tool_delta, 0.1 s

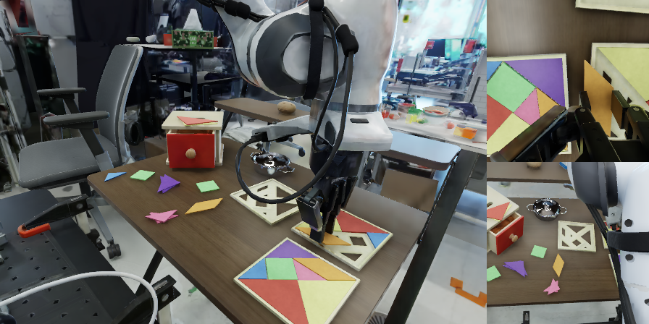R 142 288 376, 0 100 -1, 71 1 70, 29. Camera 318, 2 41 91, 100 -4 0

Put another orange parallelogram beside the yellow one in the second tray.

R503510504499501503472
